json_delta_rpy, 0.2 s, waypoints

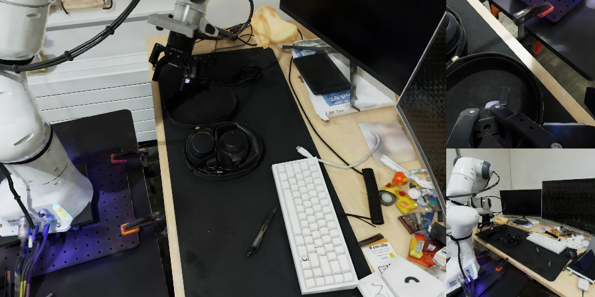R 319 238 70, -49 -47 -73, -69 72 0, 88. Camera 229 -532 774, 19 57 -80, 95 -31 0

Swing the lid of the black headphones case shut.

{"arm": {"position": {"x": 7.3, "y": 0.9, "z": -4.9}, "rotation": {"roll": -1.7, "pitch": 1.4, "yaw": 2.0}}}
